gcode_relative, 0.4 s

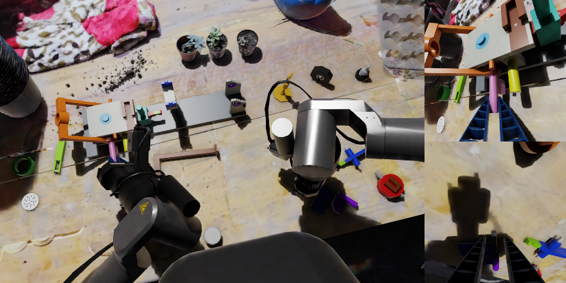R 256 -288 20, -13 -24 -96, 70 -70 8, 28. L 402 174 38, 70 40 -59, 0 -82 -57, 13. Camera 144 -7 841, 30 -6 -95, -21 -98 0

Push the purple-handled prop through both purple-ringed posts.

T1 G91 G1 X0.0 Y-0.6 Z0.2 A0.0 B0.4 C-0.1 S0.0
T2 G91 G1 X0.0 Y0.0 Z0.0 A0.0 B0.0 C0.0 S0.0
